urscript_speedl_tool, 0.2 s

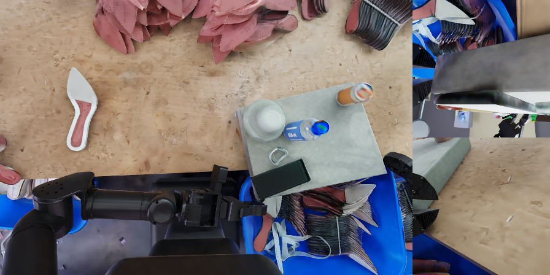R 629 731 -52, -45 69 57, 24 71 -66, 12. L 214 747 -213, 93 34 -13, 34 -94 -5, 14. Camera 767, 5 100 2, 100 -5 0

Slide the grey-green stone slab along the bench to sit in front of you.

speedl(in_tool([-0.022, 0.010, 0.011, -0.02, 0.00, 0.00]), a=5) # right
rq_move(224) # right
speedl(in_tool([0.024, -0.002, 0.002, -0.01, 0.07, -0.02]), a=5) # left
rq_move(219) # left
